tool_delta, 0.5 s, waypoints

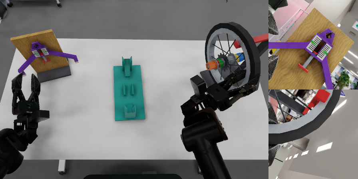R 423 600 342, 83 -31 47, 27 -50 -82, 35. L -419 746 412, -11 -16 98, 60 78 19, 41. Camera 861, 2 90 42, 100 -3 0

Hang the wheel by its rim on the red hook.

R500500499501499500519 L500500500500500500501
